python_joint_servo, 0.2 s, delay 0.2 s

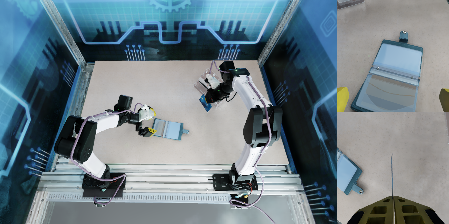R joints 7 105 89 -64 -22 -16, 369 -195 142, 11 39 -91, 45 -84 -31, 0. L joints -18 93 42 -5 54 50, 273 78 87, 6 -86 -51, -100 -8 1, 93. Camera -159 -6 953, 50 1 -87, 1 -100 -1
right.servo_j([0.126, 1.840, 1.556, -1.115, -0.379, -0.285])
right.gripper.move(0.000)
left.servo_j([-0.309, 1.624, 0.728, -0.090, 0.934, 0.873])
left.gripper.move(0.093)

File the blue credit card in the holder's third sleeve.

right.servo_j([0.176, 1.703, 1.314, -0.921, -0.595, -0.084])
